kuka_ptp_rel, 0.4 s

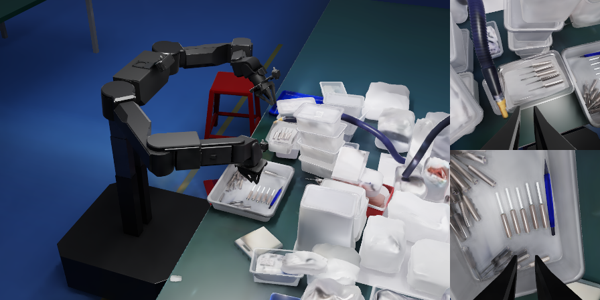R joints -86 40 91 -74 -78 41 68, 641 -206 106, 13 19 -97, 96 -26 8, 20. L joints 81 -45 -74 119 72 56 -69, 598 164 226, 64 -19 -75, -28 -96 0, 15. Torso joints 140. Base. Camera 1047 -1630 1248, -28 78 -56, 94 34 0

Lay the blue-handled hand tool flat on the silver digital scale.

R: GRIP(21.3)
L: GRIP(14.9)
SET_base({forward 12.1, left -4.1, turn_left 2.34})
